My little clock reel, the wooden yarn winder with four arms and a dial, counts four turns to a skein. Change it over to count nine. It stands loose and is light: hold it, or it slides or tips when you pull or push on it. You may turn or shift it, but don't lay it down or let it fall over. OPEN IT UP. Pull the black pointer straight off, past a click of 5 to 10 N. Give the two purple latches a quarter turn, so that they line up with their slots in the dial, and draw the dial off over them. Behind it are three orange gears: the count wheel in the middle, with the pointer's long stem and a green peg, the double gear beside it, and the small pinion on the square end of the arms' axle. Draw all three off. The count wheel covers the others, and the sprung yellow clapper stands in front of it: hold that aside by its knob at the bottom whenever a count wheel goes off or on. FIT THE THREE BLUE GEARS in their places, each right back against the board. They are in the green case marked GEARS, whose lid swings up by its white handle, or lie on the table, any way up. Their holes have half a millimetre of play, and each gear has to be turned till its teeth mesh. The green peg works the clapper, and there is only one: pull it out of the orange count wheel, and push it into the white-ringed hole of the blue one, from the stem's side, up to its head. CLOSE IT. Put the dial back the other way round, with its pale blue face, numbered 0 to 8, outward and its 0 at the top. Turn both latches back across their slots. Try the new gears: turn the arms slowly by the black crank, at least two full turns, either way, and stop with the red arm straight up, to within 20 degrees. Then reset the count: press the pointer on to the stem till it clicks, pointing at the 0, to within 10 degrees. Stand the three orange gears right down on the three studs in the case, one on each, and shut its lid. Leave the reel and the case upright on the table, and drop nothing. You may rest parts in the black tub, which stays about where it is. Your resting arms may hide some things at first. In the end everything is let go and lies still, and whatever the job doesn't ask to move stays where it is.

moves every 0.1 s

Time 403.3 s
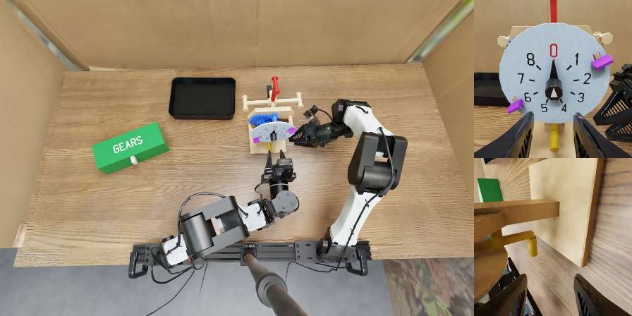C571 R548707336418557494556582505039 L530685319495502600600500505035

hold
hold
hold
hold
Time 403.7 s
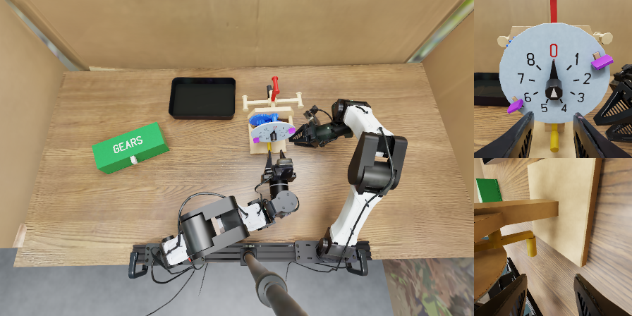C571 R548707336418557494557582505039 L530685319495502600600500505035

hold
hold
hold
hold
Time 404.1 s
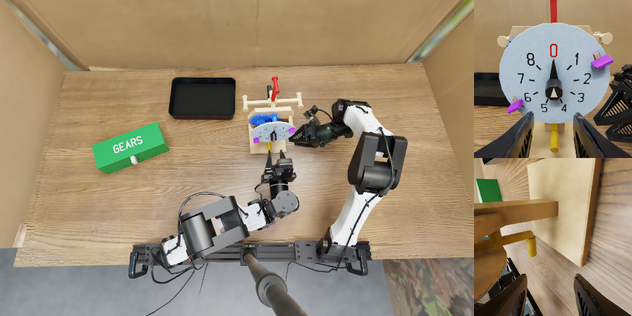C571 R548707336418557494557582505039 L530685319495502600600500505035

hold
hold
hold
hold
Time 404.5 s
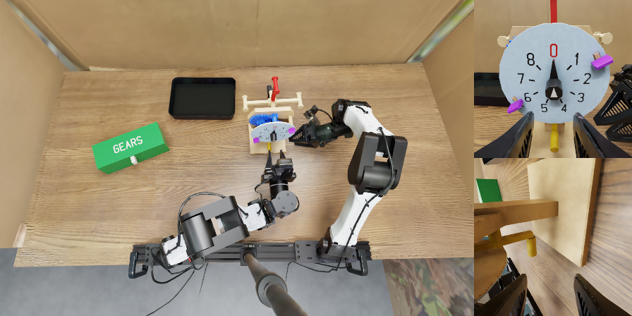C571 R548707336418557494557582505039 L530685319495502600600500505035

hold
hold
hold
hold
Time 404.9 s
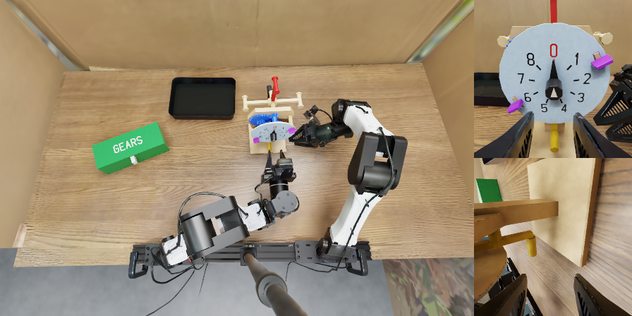C571 R548707336418557494557582505039 L530685319495502600600500505035

done
